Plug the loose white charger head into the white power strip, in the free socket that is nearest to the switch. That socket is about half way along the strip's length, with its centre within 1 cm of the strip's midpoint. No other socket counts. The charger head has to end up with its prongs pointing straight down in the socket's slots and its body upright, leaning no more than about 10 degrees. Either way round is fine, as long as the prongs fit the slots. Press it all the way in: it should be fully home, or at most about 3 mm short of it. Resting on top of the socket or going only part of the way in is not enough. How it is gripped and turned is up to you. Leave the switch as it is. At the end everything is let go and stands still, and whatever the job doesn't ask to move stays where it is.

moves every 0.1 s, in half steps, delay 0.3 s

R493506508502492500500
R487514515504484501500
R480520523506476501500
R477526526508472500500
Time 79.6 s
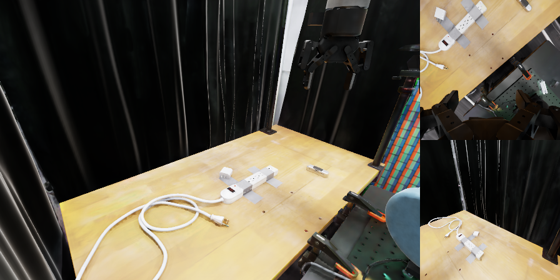C526 R568528372501600499600499495085

R474530528508470500500
R474532528508468500500
R474532528508468500500
R474534528508468500500
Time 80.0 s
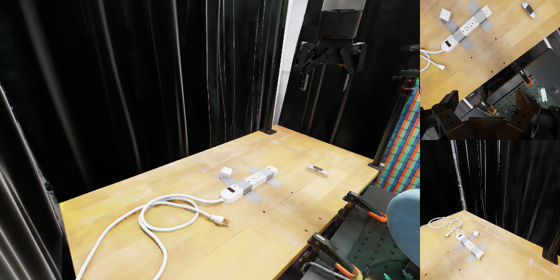C526 R566530375500600502600499504085

R480526521506476501500
R480528521504476501500
R478528521504476501500
R477532524506472501500
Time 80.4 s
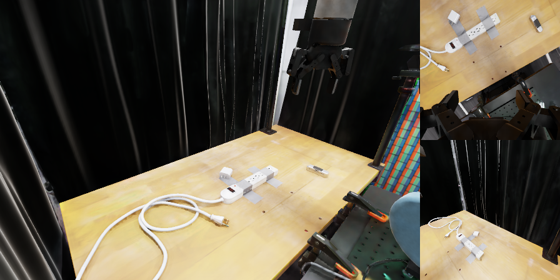C526 R563533379500600506598499517085

R475534524506470501500
R480528519504476501500
R480530519504476501500
R478530519505474503500
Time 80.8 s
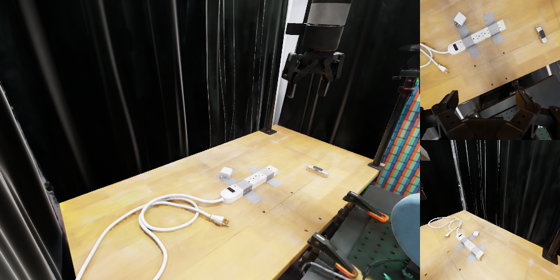C526 R560535382498600509596499527085

R476532522507472503500
R475534524507470503500
R480530519505476503500
R480530519505476503500
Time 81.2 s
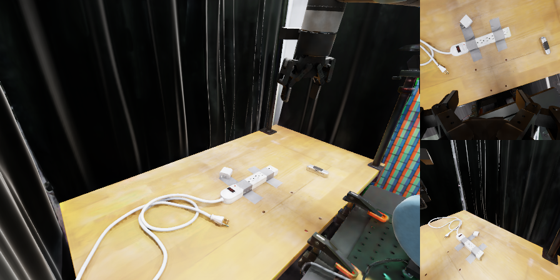C526 R558538385496599511593499537085

R478532521505474503500
R476534522505472503500
R475536524505470505500
R480530519505476503500
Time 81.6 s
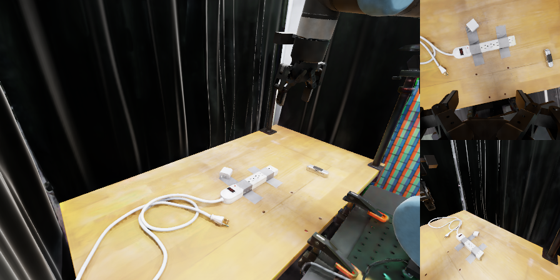C526 R555541388494599514588499547085

R480532519505476503500
R480532519505476503500
R478534521505474505500
R476536522505472505500
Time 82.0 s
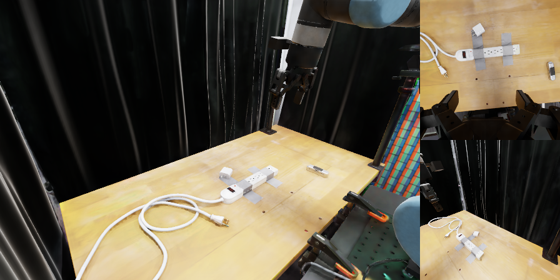C526 R552544391491598516583499556085

R482532518503476503500
R482532518503476503500
R480534519503474505500
R478536521503472505500
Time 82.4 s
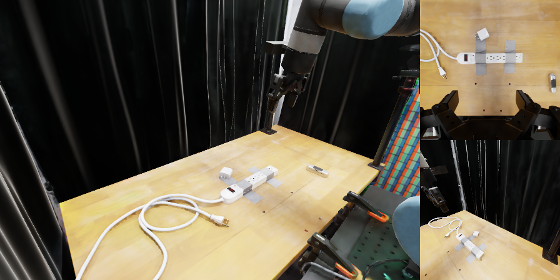C526 R549548394487598517576499565085

R477538524503470505500
R482532518503476505500
R482534518503476505500
R482534518503476505500
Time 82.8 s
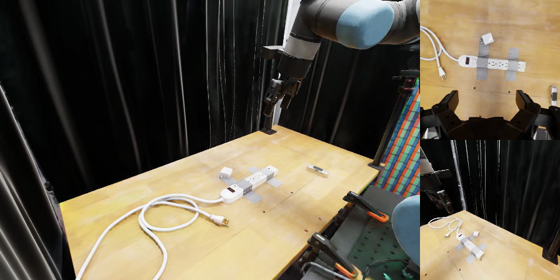C526 R547551396483597517569499573085

R480536521503474505500
R478538521503472505500
R483532516503476505500
R483534516501476506500
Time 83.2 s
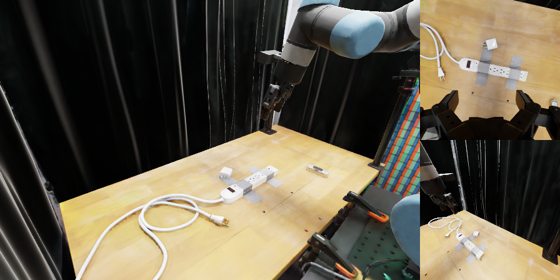C526 R544554399479596517561499579085

R484534518501474506500
R480538519502472508500
R478540521502470508500
R483532516501476506500
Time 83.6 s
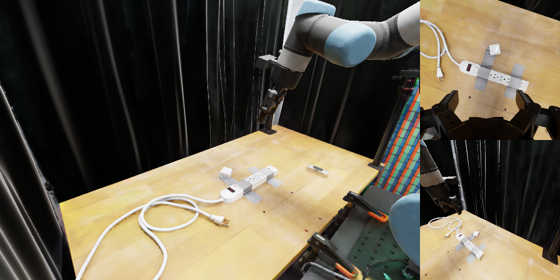C526 R542558402475595516552499585085

R483534516501476506500
R484534518501476506500
R482536520502474508500
R479538523502472508500
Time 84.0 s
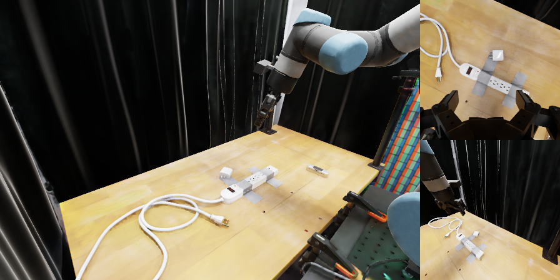C526 R539561404471595514542499591085

R484530518501476506500
R482530518502476508500
R482532518502474508500
R480534521502472508500
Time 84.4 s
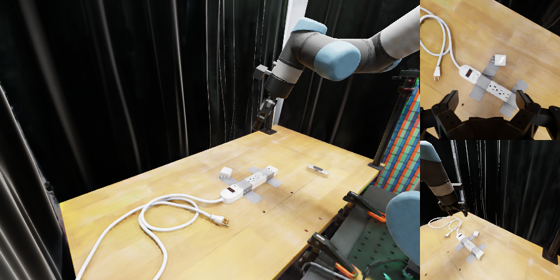C526 R537565407466593512532500595085

R479536523502470508500
R484528518501476506500
R484530518501476506500
R484532518500476508500
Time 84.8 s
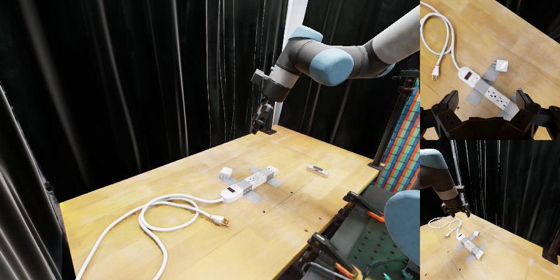C526 R535569409463592509521500598085

R482534520500472508500
R482536520500472508500
R480538521500470510500
R480540521500468510500
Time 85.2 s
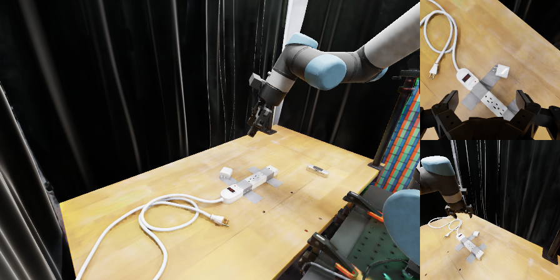C526 R532572411459591505511500599085

R480540521498468511500
R480540521498468509500
R480540521498468509500
R480540521498468509500
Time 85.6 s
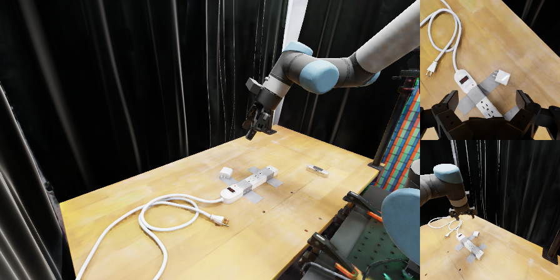C526 R530577414455589500498499600085

R482542520498466509500
R482540518498468509500
R484540518496468509500
R484542518496468509500
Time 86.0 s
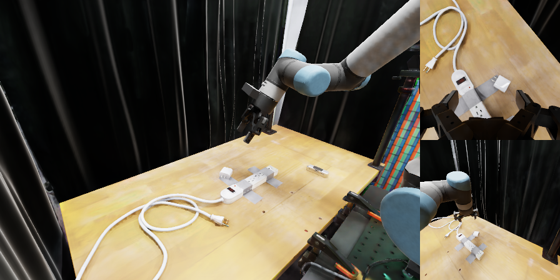C526 R527581416453588493485499599085

R484542518496466509500
R485540516496470509500
R485540516496468509500
R485540516496468509500
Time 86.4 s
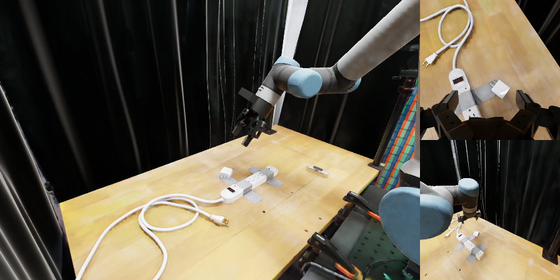C526 R525585419451586486471500596085

R483542516494466510500
R485538514494468510500
R485540514494468510500
R485540514493466508500
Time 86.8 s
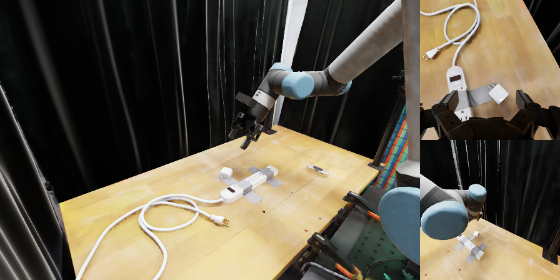C526 R523590421450584478459499591085

R485542514493466508500
R486538511493470508500
R486540509493468508500
R486540509493466508500
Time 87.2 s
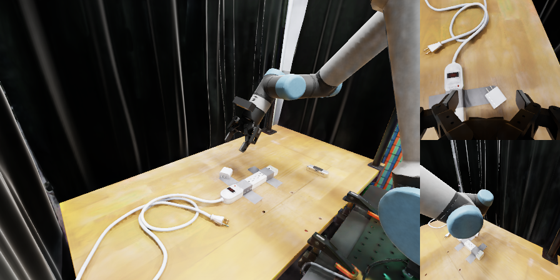C526 R521594423451582469447500585085

R486542509492464508500
R489536507493470506500
R489538507491468506500
R489538507491468506500
